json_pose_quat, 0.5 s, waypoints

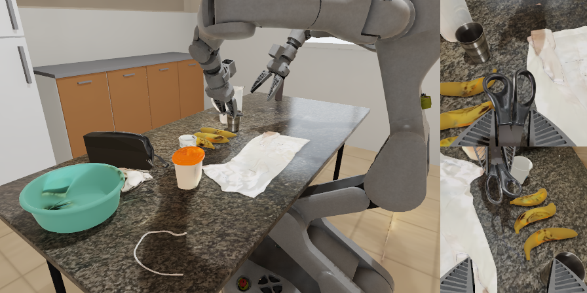R 487 -187 206, 28 54 -80, 96 -22 18, 90. L 508 32 167, 11 -58 -81, -99 -3 -11, 38. Camera -111 962 505, 53 -75 -40, -81 -58 0
{"right": {"position": [0.487, -0.187, 0.206], "rotation": [0.123, -0.725, -0.610, -0.295], "gripper": 0.090}, "left": {"position": [0.508, 0.032, 0.167], "rotation": [0.174, 0.672, -0.673, 0.258], "gripper": 0.038}}

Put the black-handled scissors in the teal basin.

{"right": {"position": [0.486, -0.188, 0.200], "rotation": [0.127, -0.729, -0.606, -0.293], "gripper": 0.091}, "left": {"position": [0.549, 0.170, 0.201], "rotation": [0.128, 0.839, -0.464, 0.255], "gripper": 0.028}}
